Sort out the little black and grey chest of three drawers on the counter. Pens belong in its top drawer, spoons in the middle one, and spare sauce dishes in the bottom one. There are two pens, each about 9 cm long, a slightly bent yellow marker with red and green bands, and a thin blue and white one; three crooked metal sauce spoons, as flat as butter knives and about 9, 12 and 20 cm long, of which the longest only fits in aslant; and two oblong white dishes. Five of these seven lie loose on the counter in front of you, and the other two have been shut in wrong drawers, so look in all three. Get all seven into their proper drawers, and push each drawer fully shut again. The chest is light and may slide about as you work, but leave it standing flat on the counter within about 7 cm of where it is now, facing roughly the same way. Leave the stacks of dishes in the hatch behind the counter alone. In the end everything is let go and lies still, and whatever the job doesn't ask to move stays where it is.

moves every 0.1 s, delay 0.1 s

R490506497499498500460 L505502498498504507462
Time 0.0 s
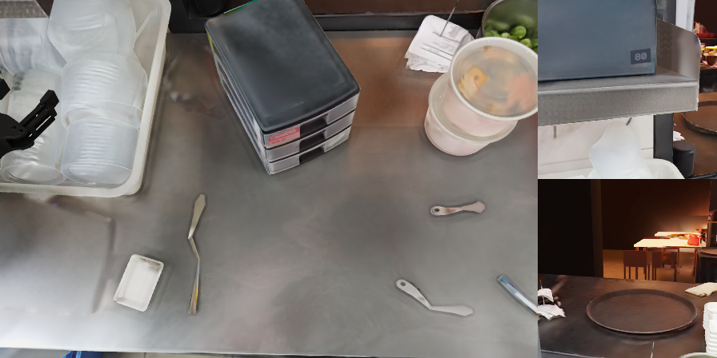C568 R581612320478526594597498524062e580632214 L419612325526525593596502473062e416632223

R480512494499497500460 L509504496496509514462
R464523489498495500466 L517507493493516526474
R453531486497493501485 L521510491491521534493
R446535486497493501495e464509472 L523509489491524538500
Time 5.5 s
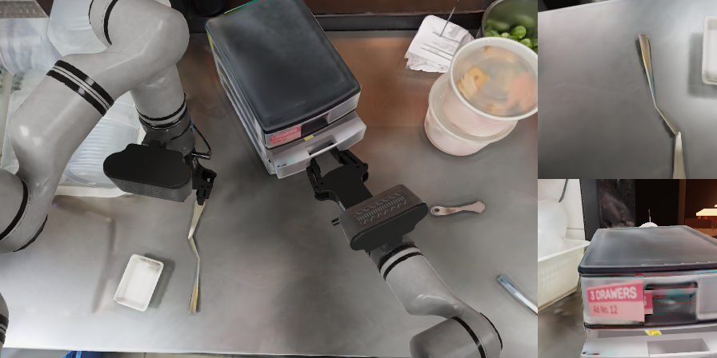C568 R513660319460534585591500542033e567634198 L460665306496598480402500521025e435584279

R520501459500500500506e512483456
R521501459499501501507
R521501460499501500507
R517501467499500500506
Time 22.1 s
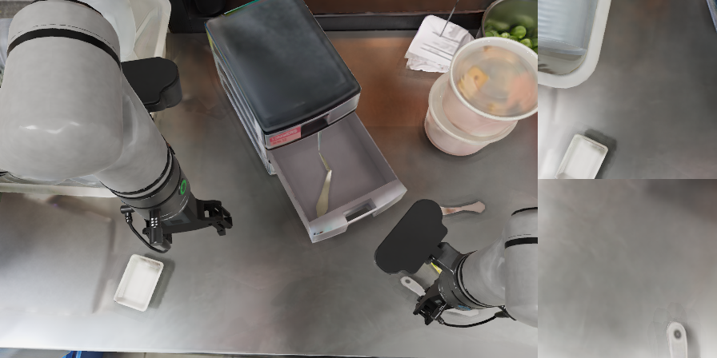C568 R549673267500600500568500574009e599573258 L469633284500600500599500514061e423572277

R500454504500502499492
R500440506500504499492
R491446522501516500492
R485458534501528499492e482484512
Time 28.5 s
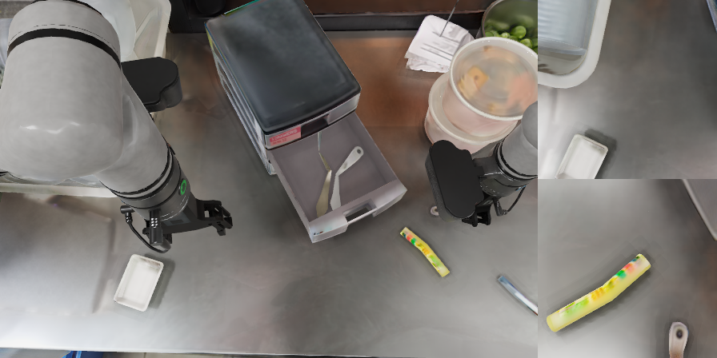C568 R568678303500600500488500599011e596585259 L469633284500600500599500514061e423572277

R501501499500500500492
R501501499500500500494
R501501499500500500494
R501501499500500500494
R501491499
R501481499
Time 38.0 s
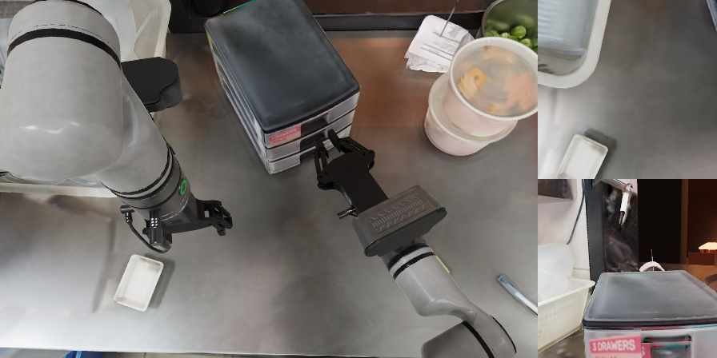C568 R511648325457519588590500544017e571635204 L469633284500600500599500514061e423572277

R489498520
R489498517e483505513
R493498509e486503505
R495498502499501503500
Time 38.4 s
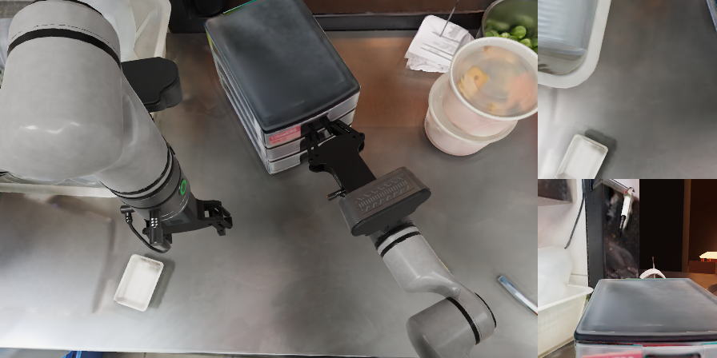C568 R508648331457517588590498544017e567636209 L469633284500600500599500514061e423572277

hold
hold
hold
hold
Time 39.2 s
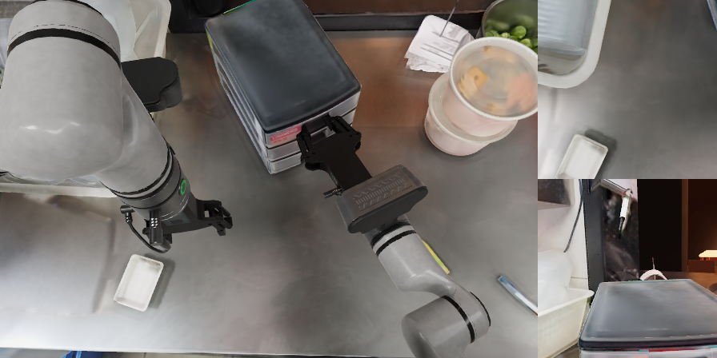C568 R507647331457517589590500544033e565636208 L469633284500600500599500514061e423572277

R501500501500500500507
R501500500500500500507
R506500489500500500507
R512500478500500500507
R517500468500500500507
R519500463500500500507
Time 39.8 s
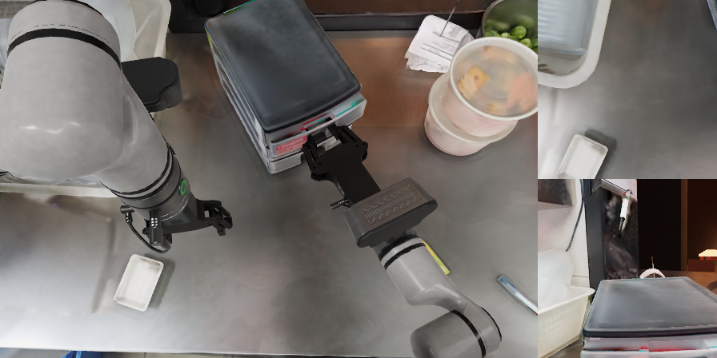C568 R511647324457517589590500544033e569634201 L469633284500600500599500514061e423572277

R521501460500500500507
R521501460500500500507
R521501460500500500507
R521501460500500500507
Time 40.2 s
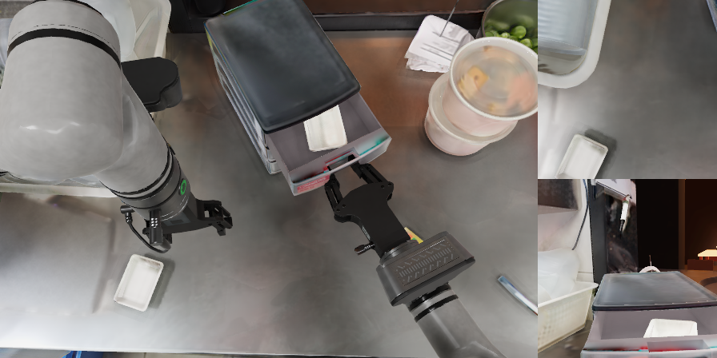C568 R518647308457517589590500544033e577627187 L469633284500600500599500514061e423572277

R518501467500500500507
R514501474499500500507
R508501486499500500507
R503501495500500500507
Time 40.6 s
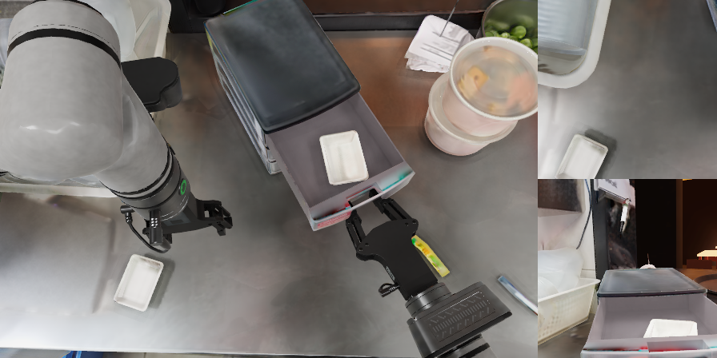C568 R524647297457517588590500544033e582619178 L469633284500600500599500514061e423572277

R500501499500500500507
R500501500500500500507
R500501500500500500507
R500501500500500500507
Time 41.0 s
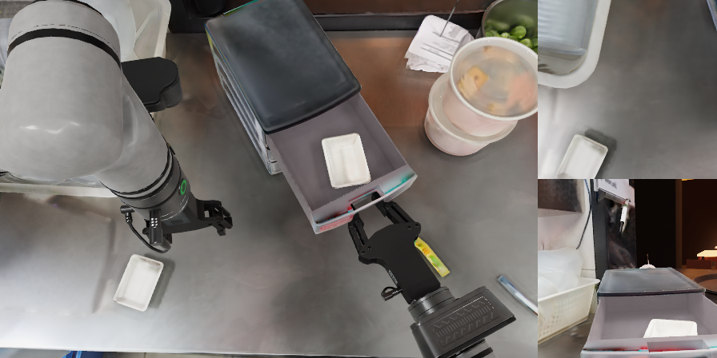C568 R524647297457517589590500544033e583619177 L469633284500600500599500514061e424572277

R500501500499500500496 L513500505502500500500
L526501510503500500500
R505500491500500500493 L548502517505500500500
R510497483500500500495 L562502522507500501500e555482505
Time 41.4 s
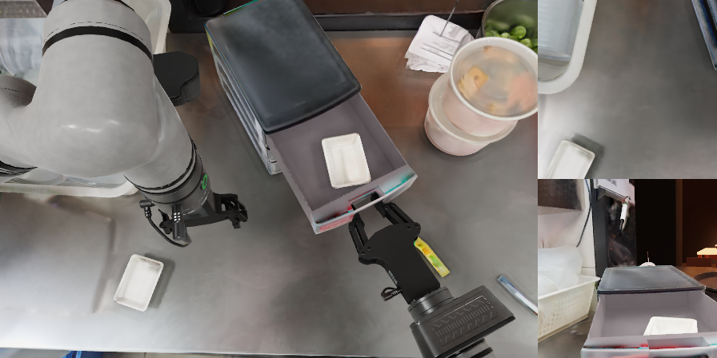C568 R524647296457517589590500544029e585616177 L478633288499600504599500516061e433570278

R523507480493497495505 L572502524508501501500e564481500
R533513482487494490507 L572500525509501500500
R546522481481490483506 L568502522508501501500
R553526478477488480500 L564503520507501501500
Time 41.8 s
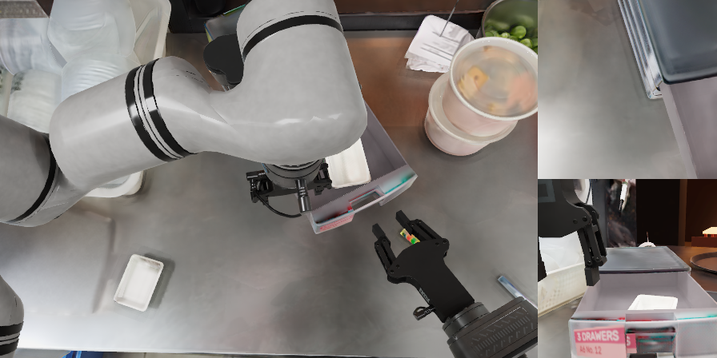C568 R537651289454536581587499550033e599599180 L506633299498599515599499517061e457565276

R558526476475488478500 L548503514506501501500
R560523475474489478500 L533503508504501501500
R562518473473490477500 L515502504
R565513475474492476500 L505501500
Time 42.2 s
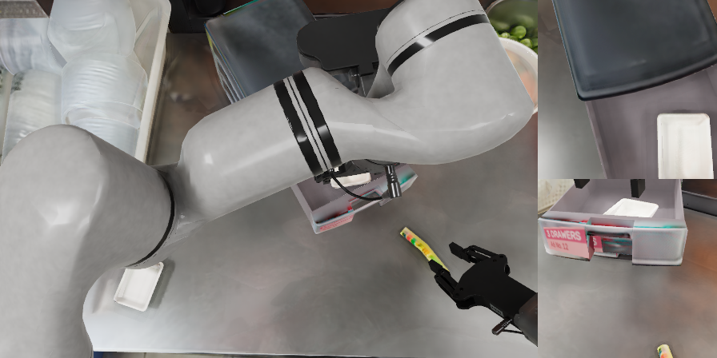C568 R556662278457570556579499561033e615569199 L520634303498598520599499516061e473563270

R565504478479496472500
R544498489488498480500e474451537
R531493499495500487500e482470517
R510492508501499495500
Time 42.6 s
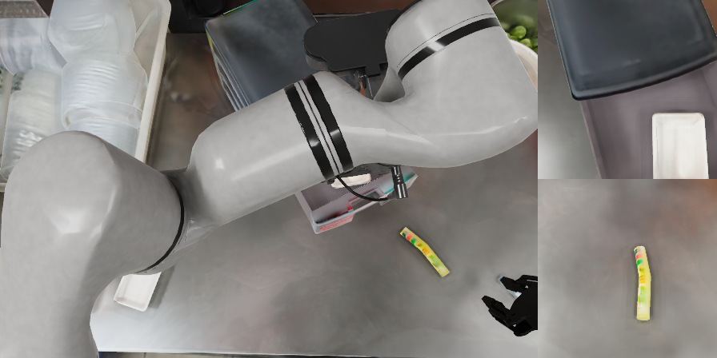C568 R576665270477591535575494565033e609542221 L521634303498598521599499516061e474563269

R499498501
hold
hold
hold
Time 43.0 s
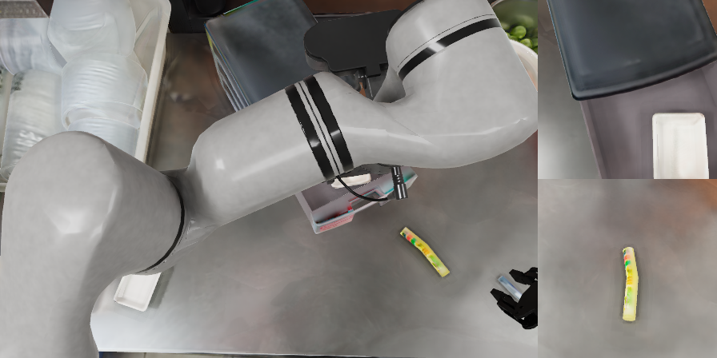C568 R575664271477591535575493566033e608540221 L520634303498598521599499516061e475563269

R508501494496500497500 L499505509
R516501490491500494500 L498509518
R524501486486500492500 L498514523501499501500
R529500482482501491500 L499517524
R530500478479501491500 L500520513
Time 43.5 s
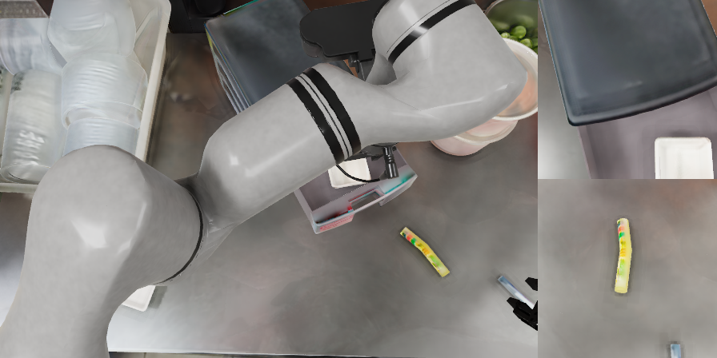C568 R585665266489597522573493568033e607540222 L519639312497598521599500516061e478565267

R526499479480501491500e504509507 L501521503
R520501485486499492500e507513506 L501519499
R517503485490499494500 L499515501
R508502491495500497500 L500508500500500500482
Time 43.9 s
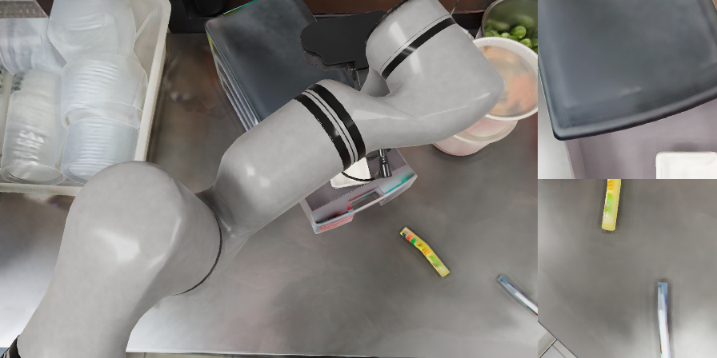C568 R595665258500600501573500568033e608541225 L520646313497598522599500516061e479568266

L500503500500500500482
L500500500500500500488
L500500501500500500489
L500500501500500500489
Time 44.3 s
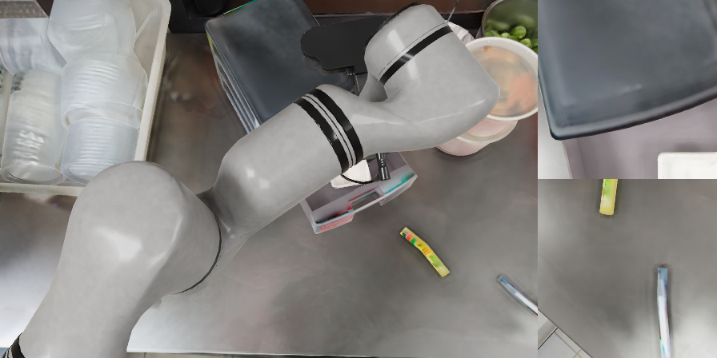C568 R595665258501600500573499568033e608542225 L519647313496598522599500516055e479569267

hold
L501490500
L501480500
Re504505497 L501484500
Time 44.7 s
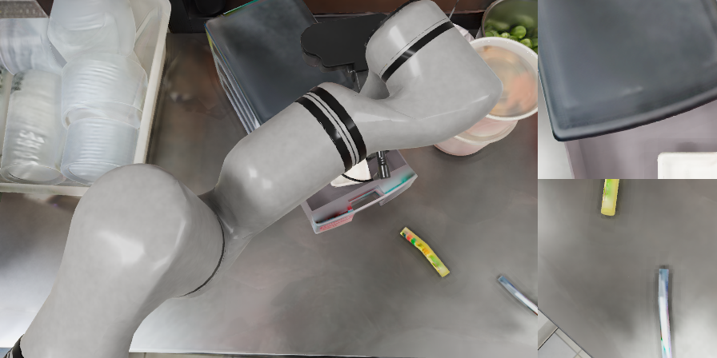C568 R595665258501600500573500568033e608542225 L519643313496598522599501516055e480568266

Re504505497 L501494500
R501501497
hold
R499499503
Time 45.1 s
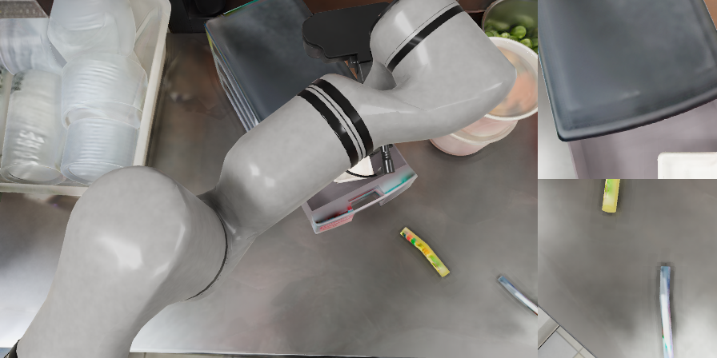C568 R595665258501600499573500568033e609543225 L520642313496597522599500516055e481566265

R500500502
hold
hold
hold
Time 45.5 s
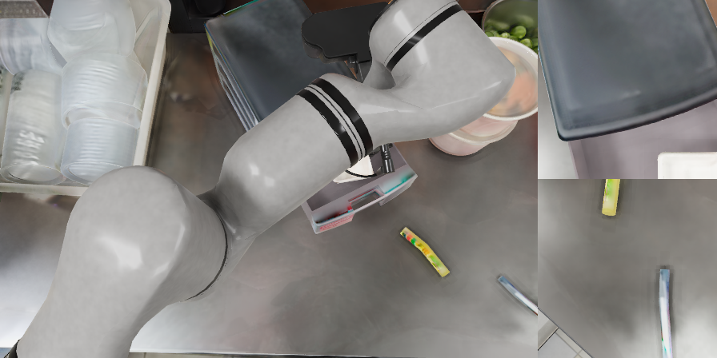C568 R595665258500600500573500569033e609544225 L520642313496598522599500516055e481566265

hold
R493507508 L498488500
R485515516 L497477499
R480522519 L484473495
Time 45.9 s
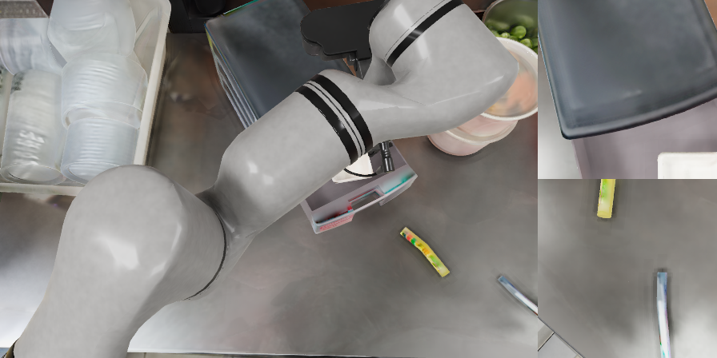C568 R593668261501600500574499567033e610547228 L519638313496598521599500516055e476565267

R481525517 L471476489
R488523509e505529514 L448478486
R494519502e506525504 L440479483
R500512496499500501492 L435480481
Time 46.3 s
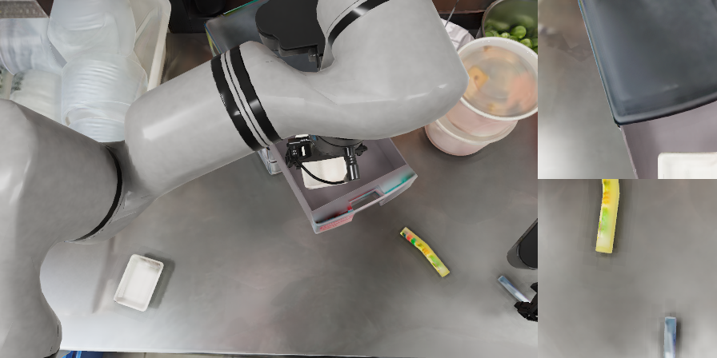C568 R588677266501600501573499568033e611556235 L503629305497598521599500515055e458561275

R500505498499500501492 L436480480
R499501501500500500487 L437481480
R498501500500500500491 L437481480
R499502500500500500486 L444493482
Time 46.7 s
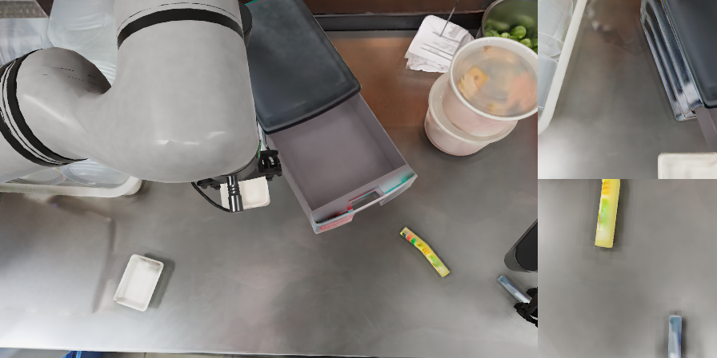C568 R588678266500600500573500568020e612559235 L479621296497598521599500515055e434560277

R500502499500500500490 L452505484e448494486
R500502500500500500485 L468530489e460506490
R500501500500500500490 L480546495
R499490500500500500492 L492555497
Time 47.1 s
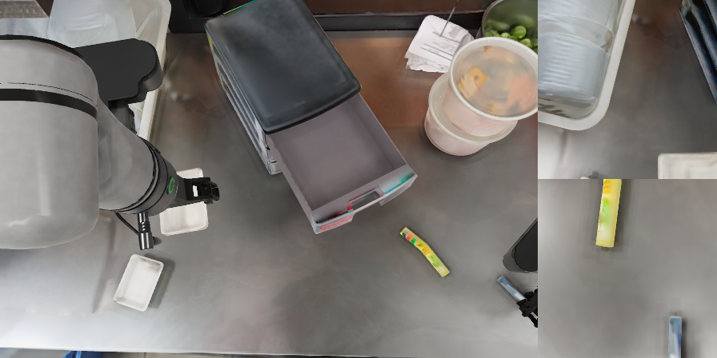C568 R588679266500600500573500568009e612558235 L465631292496597522599500516055e419562275

R499480500500500500492 L499555498
R501485502500500500492 L502543498
R502495501e501499496 L502530497
L501514499
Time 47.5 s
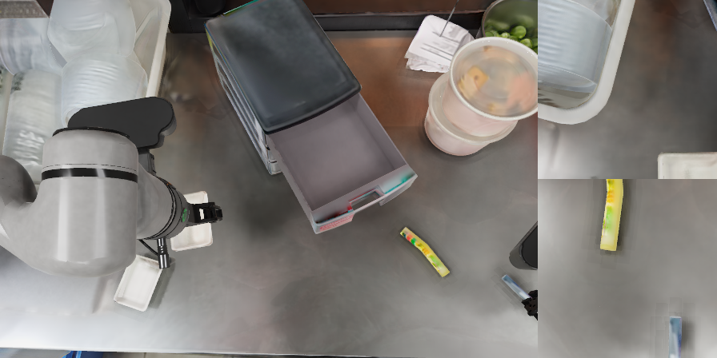C568 R588674266500600500573500568009e612556234 L464647291496597522599500516055e416572275

L501505499
hold
hold
hold
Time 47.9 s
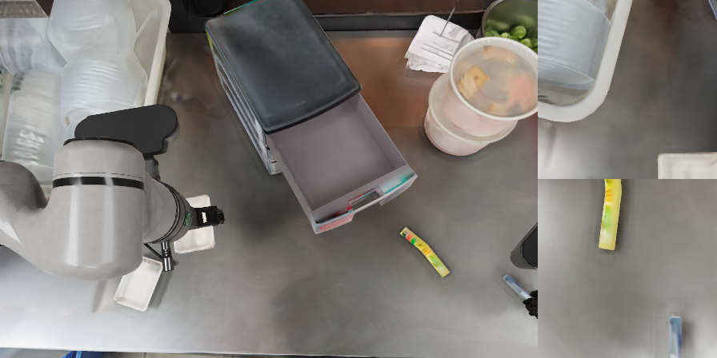C568 R588674266500600499573500568009e612556233 L464649291496598522599500516055e416574275

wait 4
R498489501
R496478502
R481469511501500501492
R468466516501500503492
R455463522502500504492
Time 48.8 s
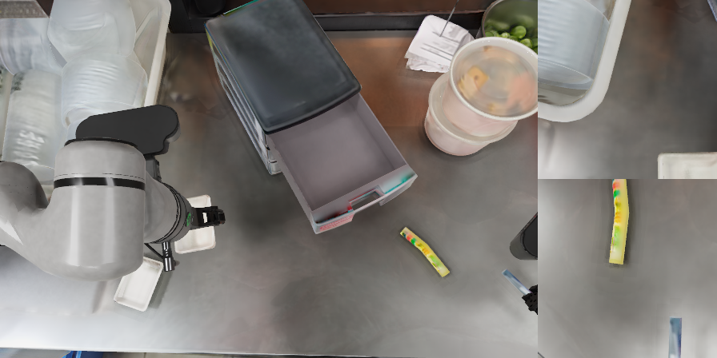C568 R580663269497600500573502568009e609551235 L465649291496598522599500516055e416574275

R453461523501500504492
R448460524501499504492
R448461524501500504492e485501527
R447461523501499505492e482503529
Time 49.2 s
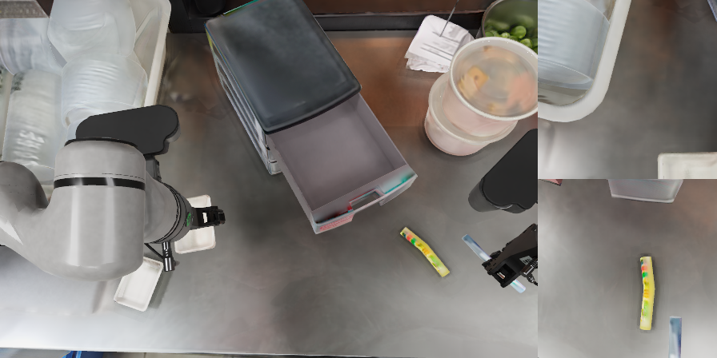C568 R563649277493600501574504567009e605549242 L465649291496598522599500516055e416574275

R447462521501499505492
R446467524500501503492
R444472528500503501492
R442484532499506498492
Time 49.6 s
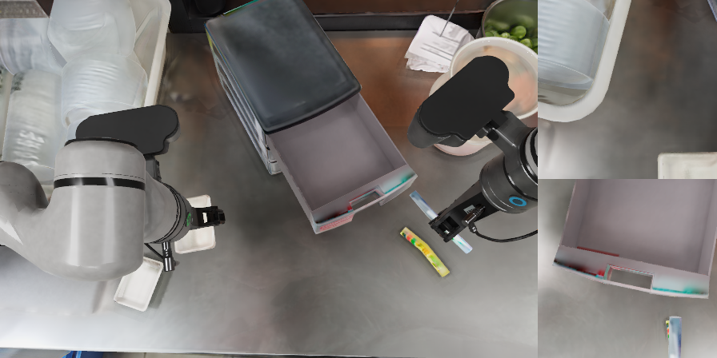C568 R540633290488599503577507564009e591549257 L465649291496598522599500516055e416574275

R442494534498509496492
R444503535498510494492
R446508534497511492492e413518528
R458518525498508493492e426523518
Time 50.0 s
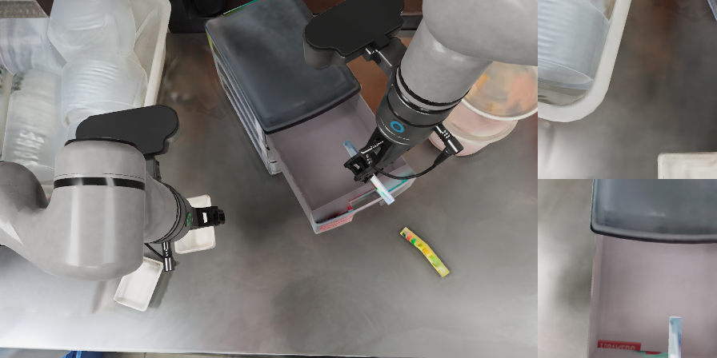C568 R519632307496600502587503548009e566552270 L465649291496598522599500516055e416574275

R469528514498505495492
R486535506498503497492
R494539501
R499532499
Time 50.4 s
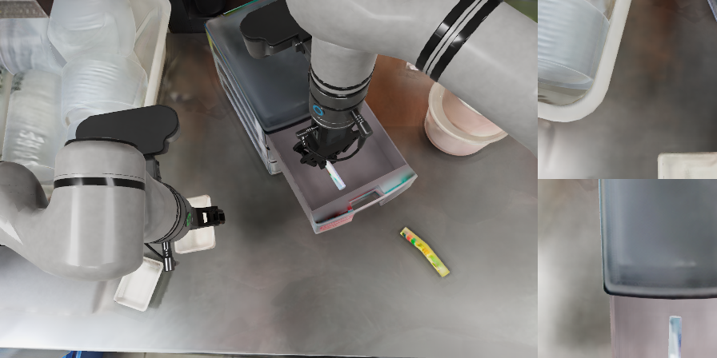C568 R511643311500600500590500544009e549560274 L465649291496598522599500516055e416574275

R501522500
R500511500500500500514
R501504500500500500514
R500500501500500500512
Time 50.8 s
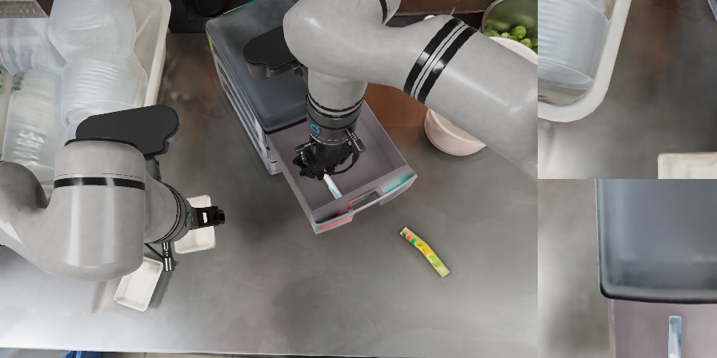C568 R511651310500600499589500545019e549564275 L465649291496598522599500516055e416574275

hold
hold
hold
hold
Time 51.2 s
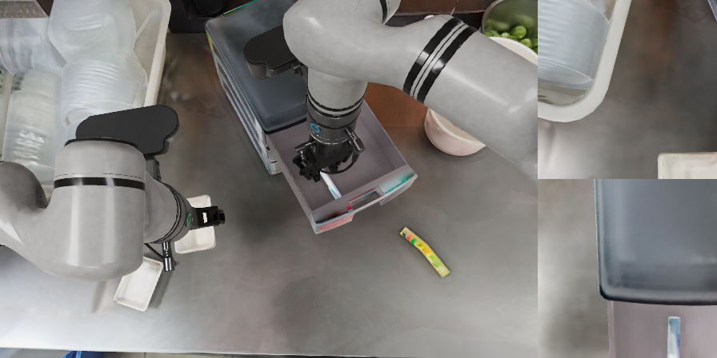C568 R511651310500600500590500544022e549563275 L465649291496598522599500516055e416574275

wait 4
R500489500
R500477500
R503460499
R507450496501499501500
R521460488501497501515
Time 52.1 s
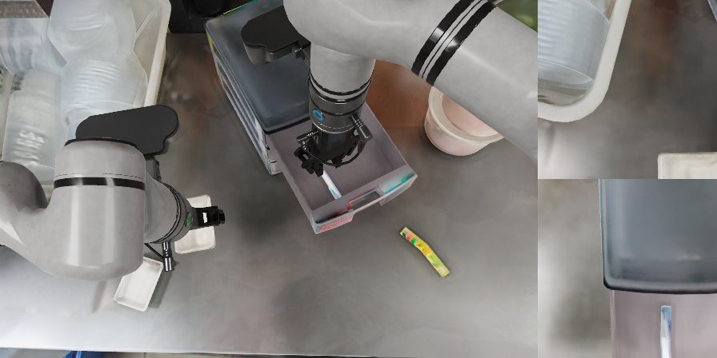C568 R512637309500600499589500545021e553558274 L465649291496598522599500516055e416574275

R533474481501496500515
R548494473500496500510
R554505469501495501500
R559512466500496500500e569506480
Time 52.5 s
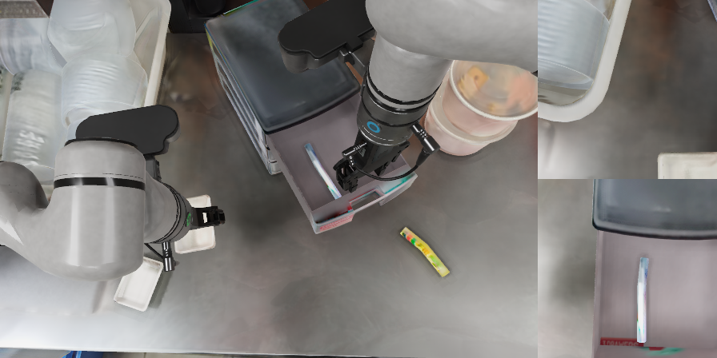C568 R528633297501600499584500554036e571552269 L465649291496598522599500516055e416574275

R557511468501496500500e563508474
R558515467500495500500
R557517467500495500500
R546531473500498500500
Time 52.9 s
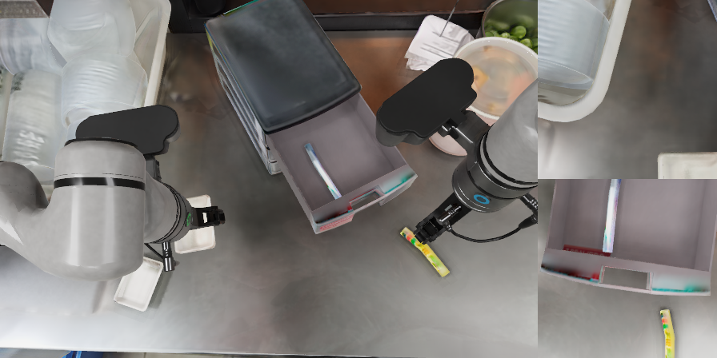C568 R550639282500600499579500562036e593555259 L465649291496598522599500516055e416574275

R536543480501499500500
R520550488
R509552495
R499541499e503533505
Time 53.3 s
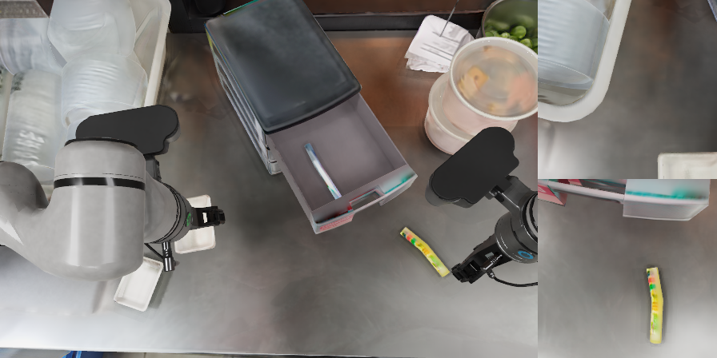C568 R560658277501600500578499562036e603561251 L465649291496598522599500516055e416574275

R498529498e502527503
R498514499
R499505500
hold
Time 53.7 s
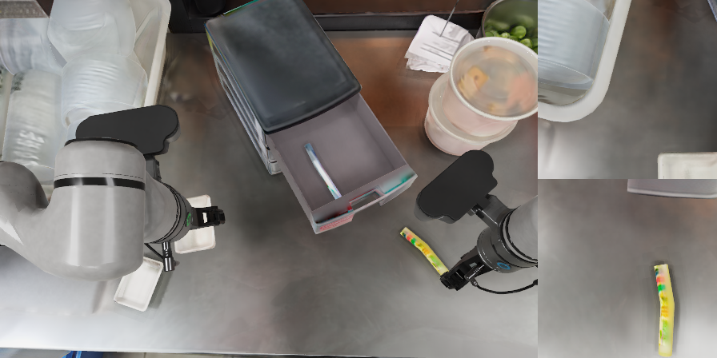C568 R560665276501600500578500563036e603569252 L465649291496598522599500516055e416574275

hold
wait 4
R493507509
R486514517
R482521518
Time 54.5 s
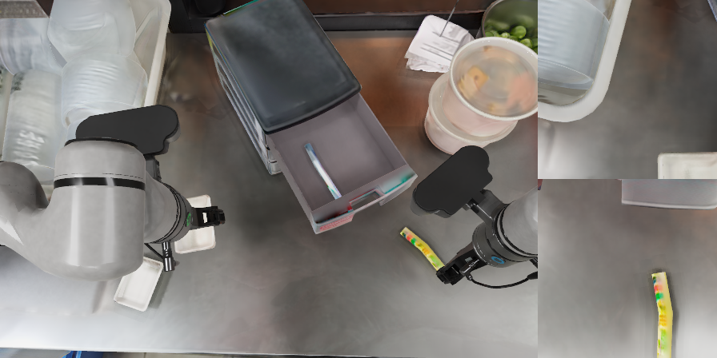C568 R557668281501600500579499562036e601572255 L465649291496598522599500516055e416574275

R483525516
R489522508
R495518502
R499511499499499500493
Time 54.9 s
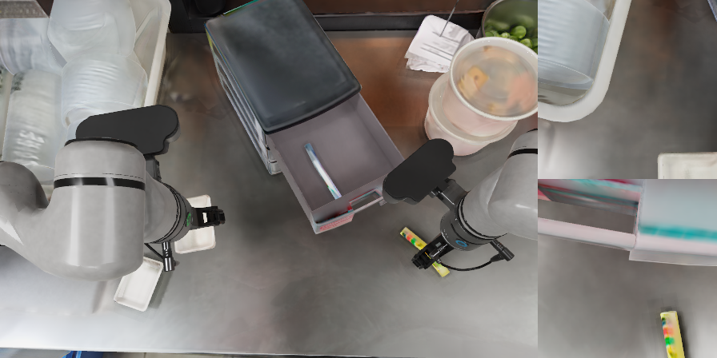C568 R553677285500600500578500562036e597578260 L465649291496598522599500516055e416574275

R500505499499499500493
R500501499500500500487
R500501499500500500491
R501502499500500500486
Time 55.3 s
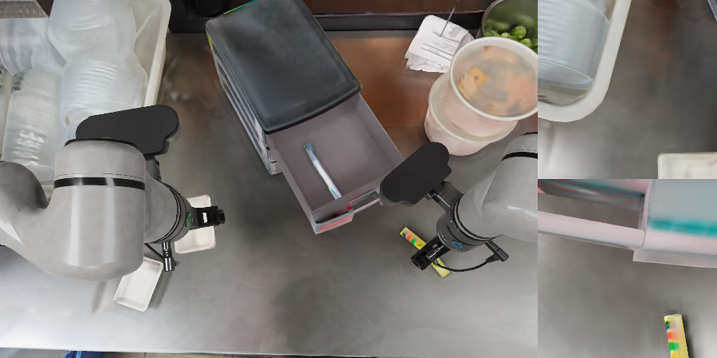C568 R553678285500600500578500563023e596579260 L465649291496598522599500516055e416574275

R501502499500500500490
R500501499500500500481
R500501499500500500486
R500501499500500500489
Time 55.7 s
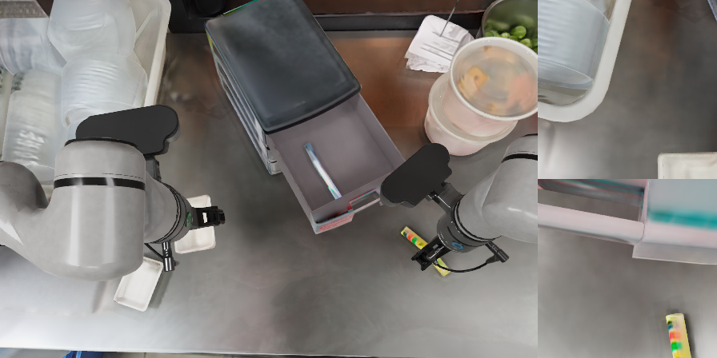C568 R553678285500600500578500563012e596579260 L465649291496598522599500516055e416574275

R500500499500500500490
R500500499500500500490
R500490499
R500480500
R501484503
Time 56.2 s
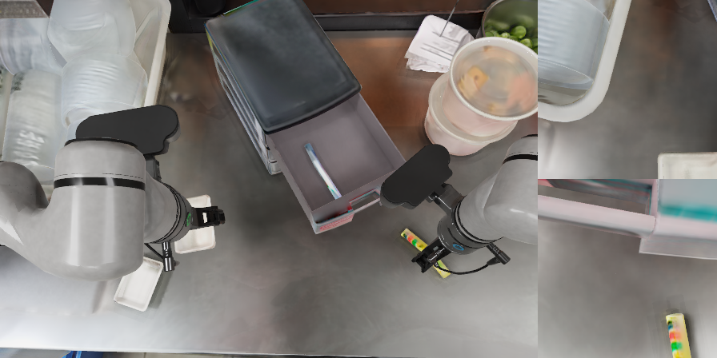C568 R553675284500600500578500563011e597578259 L465649291496598522599500516055e416574275

R502494502
hold
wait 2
R501487500
R501474500
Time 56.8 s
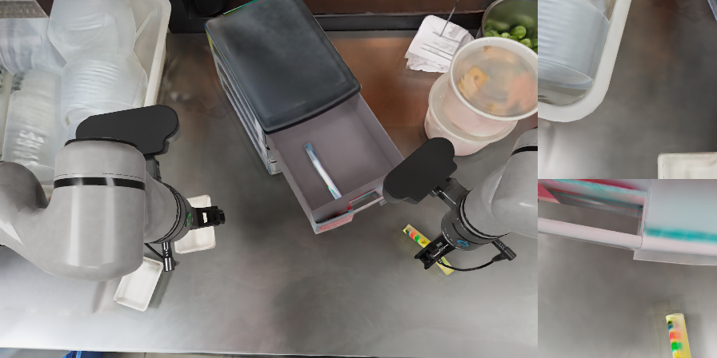C568 R553672284500600499578500563011e597574259 L465649291496598522599500516055e416574275

R500453503
R501438502
R499431505
R499431505e495469497
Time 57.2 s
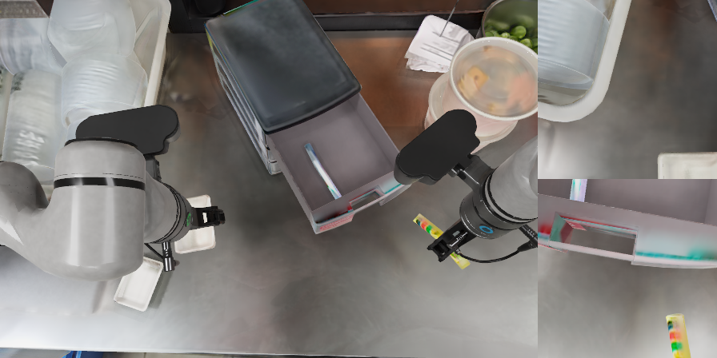C568 R553650284500600499578500563011e596564259 L465649291496598522599500516055e416574275

R487443515501503500490e483480509
R477458523500505500490
R460478536500506500490
R451493544500507500490
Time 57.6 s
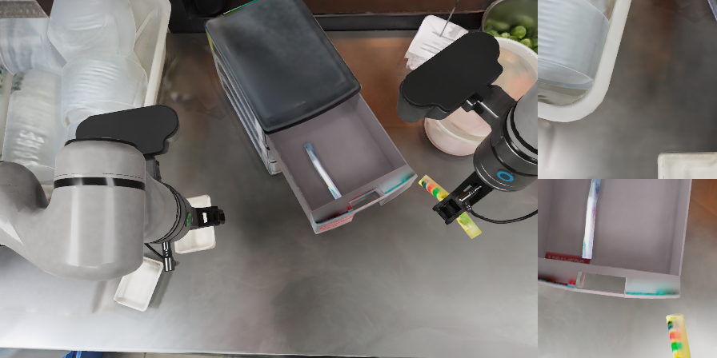C568 R547633292500600500582500557011e589557262 L465649291496598522599500516055e416574275

R447502544500507500490
R448503543500507500490
R459514532500505499490
R470524521500504499490
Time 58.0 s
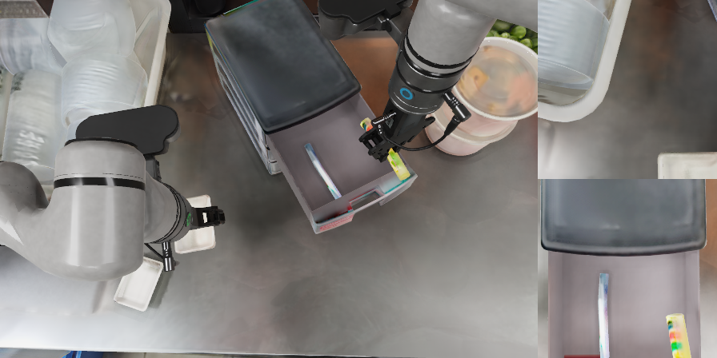C568 R528633311499600500589500547011e566559273 L465649291496598522599500516055e416574275

R485535510
R493540503
R499534499
R500524499
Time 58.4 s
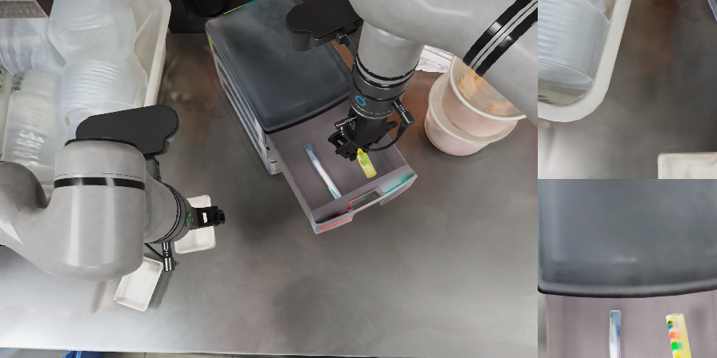C568 R523646315500600500590500544011e557565275 L465649291496598522599500516055e416574275

R500512500500500500514
R500504500500500500514
R499500501500500500512
hold
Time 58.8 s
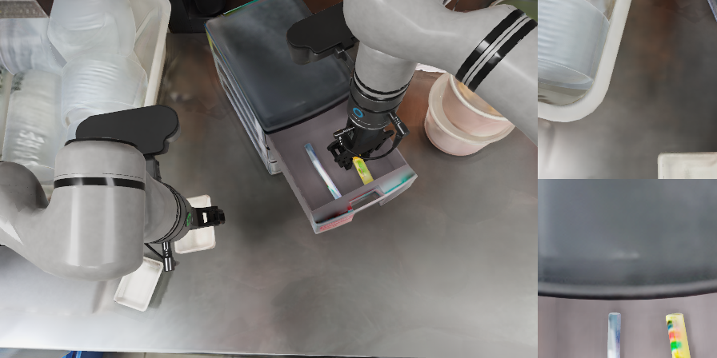C568 R523650315500600500590500544024e557568276 L465649291496598522599500516055e416574275

hold
hold
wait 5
R500487500
R500474500
